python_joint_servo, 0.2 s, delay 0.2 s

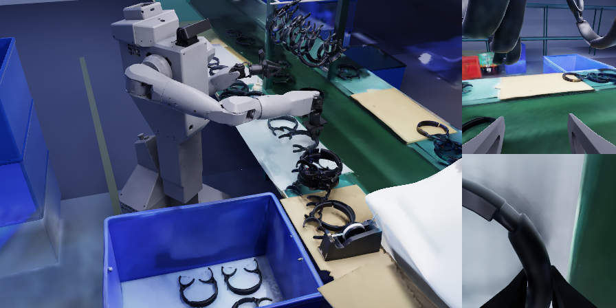R joints -77 13 90 46 12 -3 76, 611 329 49, 6 12 -99, 52 84 13, 21. L joints -35 4 38 -154 27 30 -23, 296 495 287, 78 63 6, 63 -78 0, 57. Camera 1239 -1330 1128, -47 68 -56, 83 56 0
right.servo_j([-1.339, 0.235, 1.567, 0.809, 0.204, -0.051, 1.318])
right.gripper.move(0.021)
left.servo_j([-0.614, 0.065, 0.661, -2.694, 0.467, 0.527, -0.409])
left.gripper.move(0.057)

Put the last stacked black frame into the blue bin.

right.servo_j([-1.361, 0.226, 1.522, 0.829, 0.222, -0.059, 1.361])
right.gripper.move(0.000)
left.gripper.move(0.058)
